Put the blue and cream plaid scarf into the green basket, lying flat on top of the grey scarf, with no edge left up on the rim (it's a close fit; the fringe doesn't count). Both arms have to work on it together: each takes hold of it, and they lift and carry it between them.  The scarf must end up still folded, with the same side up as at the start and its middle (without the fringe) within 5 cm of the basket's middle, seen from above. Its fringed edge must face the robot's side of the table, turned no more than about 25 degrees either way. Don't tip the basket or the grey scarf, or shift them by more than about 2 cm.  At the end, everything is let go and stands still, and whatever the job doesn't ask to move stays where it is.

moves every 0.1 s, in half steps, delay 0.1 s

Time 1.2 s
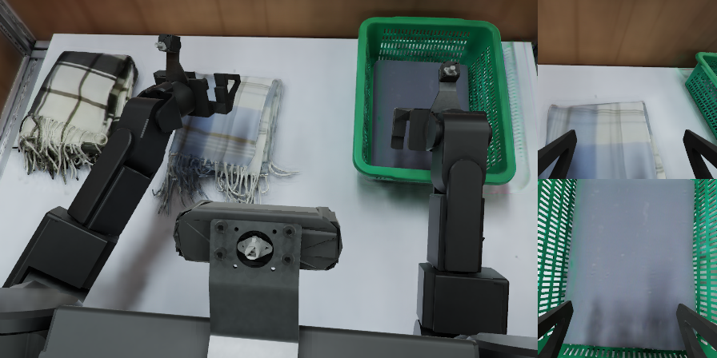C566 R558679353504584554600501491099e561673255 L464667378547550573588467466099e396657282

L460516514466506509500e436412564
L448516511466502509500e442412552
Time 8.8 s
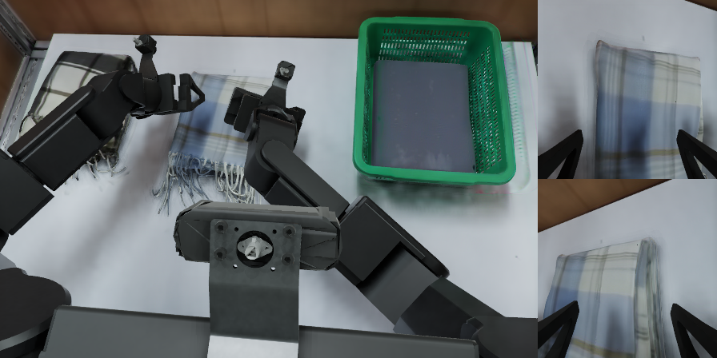C566 R483683372485565575591539484088e542664288 L446684377542581541590460484087e378630298

R491560495 L502556498
R501562494494504499500 L511558493
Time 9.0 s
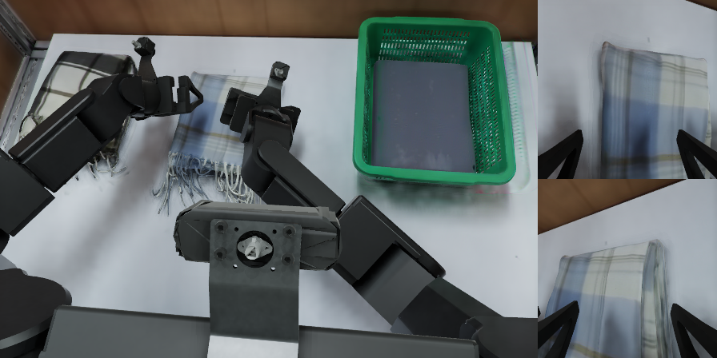C566 R480684373484563576591539487088e541664288 L444687378542580542591461485087e379631298

R512558490492506499500 L513538496
R508550487494504501500e507504495 L510530497
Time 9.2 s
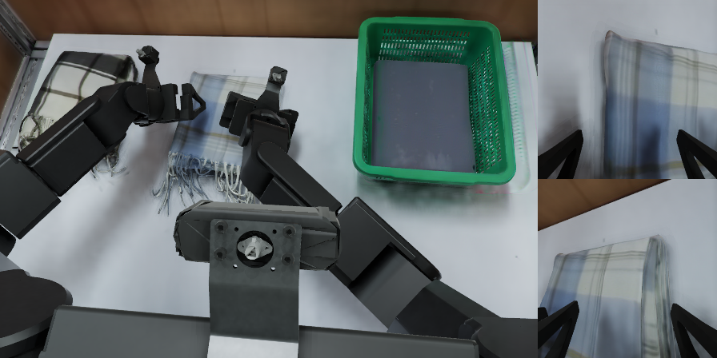C566 R481690373486564576591538485088e539664287 L445693377542581541591461485087e380633298

R505538491e510500499 L510526499
R509534495 L512528498
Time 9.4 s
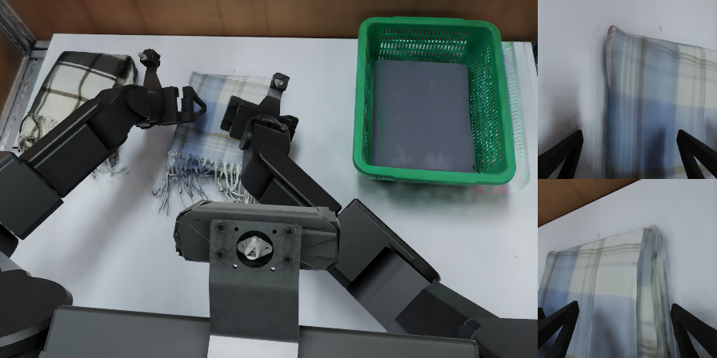C566 R480692373486563577590541483088e539665286 L444694378542581542591461485087e381634298

R505540491494498497500 L513526494
R503532490494498497500 L513514496
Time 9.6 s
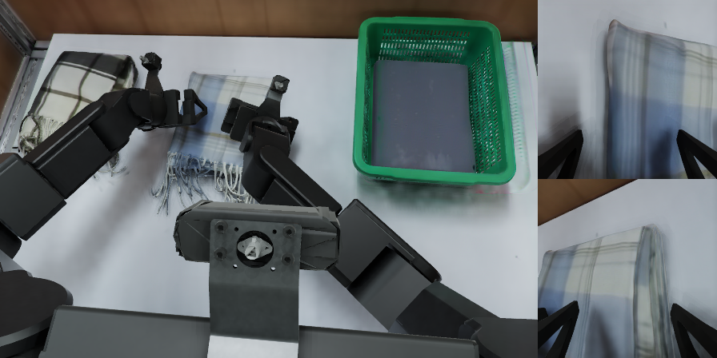C566 R480694373485563576590540484088e540665286 L445697377542581541591461485087e381635298

R503518492 L514506498
R499510496498500498492 L521504497498504498492
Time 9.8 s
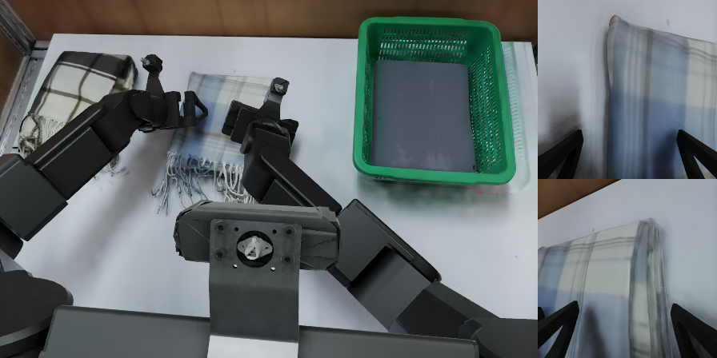C566 R480695373485564575590540484088e540665286 L445697377542581541591461485087e381635298

R495508495498500498492e502492512 L525502495498504498492
R493510495498500498493e502492514 L527500496498502498492
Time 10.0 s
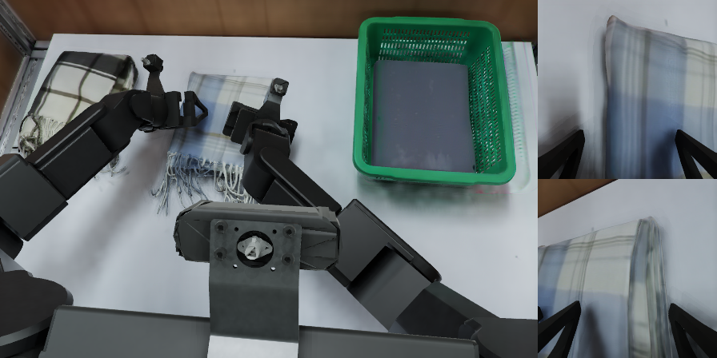C566 R480696373486565575590540483082e540664287 L445697377542581541591460484082e381635298

R490500503 L529500496
R490500501 L531500494
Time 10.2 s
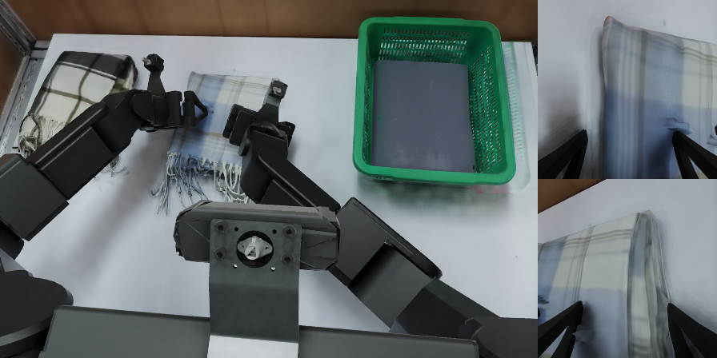C566 R480696372487565575590539482079e540664288 L445697377542581542591460485077e382635298

R490500501 L529500494
R490500499 L529500494
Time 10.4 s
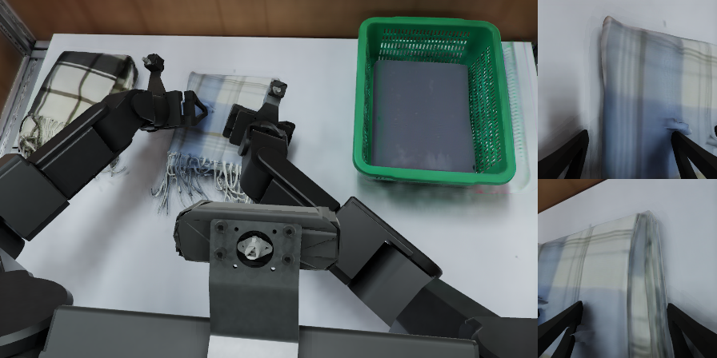C566 R480696372487565575591539483079e540664288 L446697377542581542591461486076e382635298

R490500499 L529500494
R490502499 L529500494
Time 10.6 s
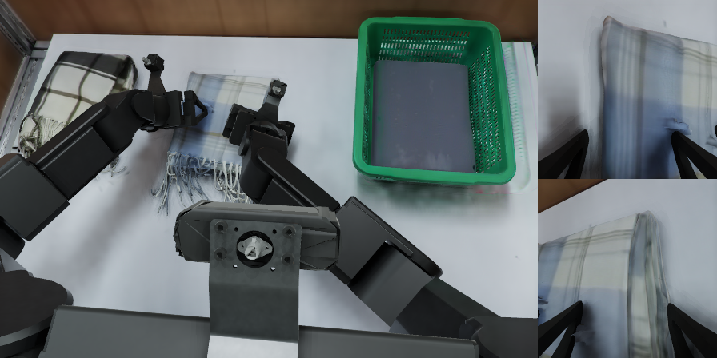C566 R480696372487565575591539483079e540664288 L446697377542581542591461486076e382635298

R490502499 L529500494
R490500499 L527500496
